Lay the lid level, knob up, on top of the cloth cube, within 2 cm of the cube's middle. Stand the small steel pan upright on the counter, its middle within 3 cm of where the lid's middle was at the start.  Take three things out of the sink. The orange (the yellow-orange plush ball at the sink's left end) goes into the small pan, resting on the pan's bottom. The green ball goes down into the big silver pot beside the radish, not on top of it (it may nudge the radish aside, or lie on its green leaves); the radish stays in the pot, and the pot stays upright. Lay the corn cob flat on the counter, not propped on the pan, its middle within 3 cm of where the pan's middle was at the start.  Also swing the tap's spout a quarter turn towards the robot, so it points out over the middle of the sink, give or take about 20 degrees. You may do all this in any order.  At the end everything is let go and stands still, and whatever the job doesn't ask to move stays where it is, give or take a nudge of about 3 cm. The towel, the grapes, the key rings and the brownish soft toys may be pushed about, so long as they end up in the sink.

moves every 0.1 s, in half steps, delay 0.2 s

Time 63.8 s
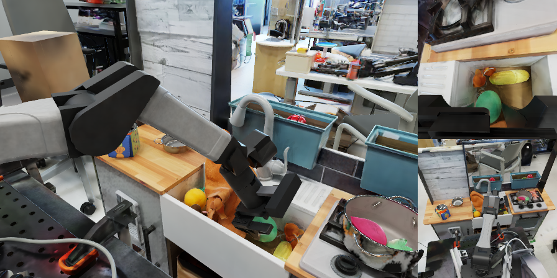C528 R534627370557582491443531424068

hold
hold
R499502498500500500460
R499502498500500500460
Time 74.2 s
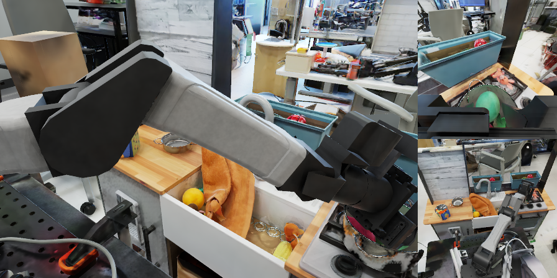C528 R580590336587545522525500403069

R501394502501500497500
R506362503501500493500
R514332504502500487500
R523344505504500482500
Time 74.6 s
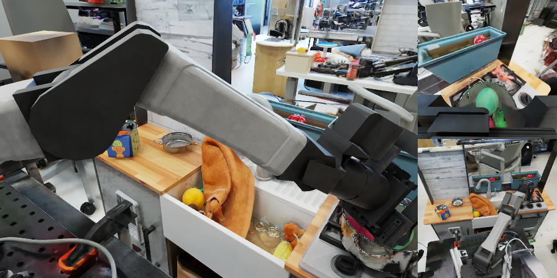C528 R577590335584551521524500403069

R509350513501496481500
R485370518497492486500
R458404528487484493493
R445420541479476495493
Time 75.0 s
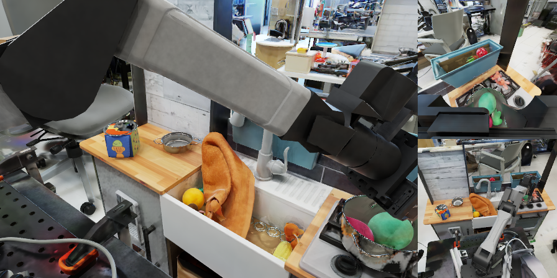C528 R576576335584551521524500403069

R459428541481476494500
R457440542478474494496
R454450537477472495494
R462452530478476494500
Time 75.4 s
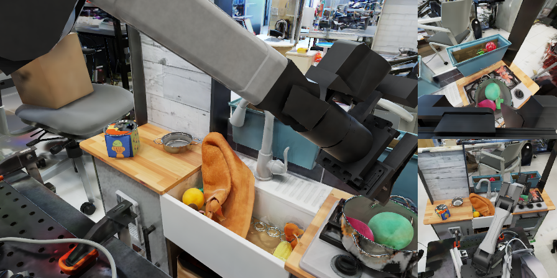C528 R564573338578558524534493406059

R464460534478472494496
R461464537477470495493
R470462532480474493500
R476474531480476493496
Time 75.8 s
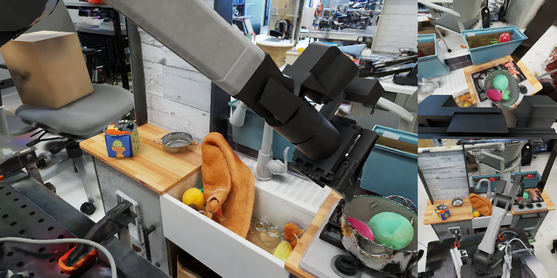C528 R554578342571566525546484413049

R477486529479476495495
R479490525480478497500
R483504519483480498500
R485522515484482500500
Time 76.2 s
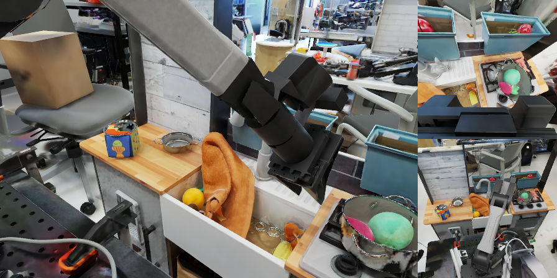C528 R546583345564572526557478421043

R480542509484484504500
R486538508486488503500
R480554513480482504500
R476562522473474505500
